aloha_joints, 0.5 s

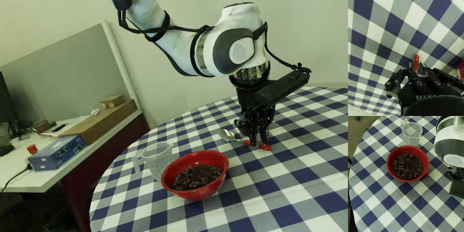R joints -14 57 2 -82 5 139 -85, 705 -142 23, 3 8 -100, -92 39 0, 34. Camera 149 -384 348, 70 65 -30, 56 -76 -32
[-0.252, 0.998, 0.034, -1.422, 0.094, 2.434, -1.480, 0.39]

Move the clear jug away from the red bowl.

[-0.210, 0.624, 0.055, -1.810, 0.054, 2.471, -1.441, 0.39]
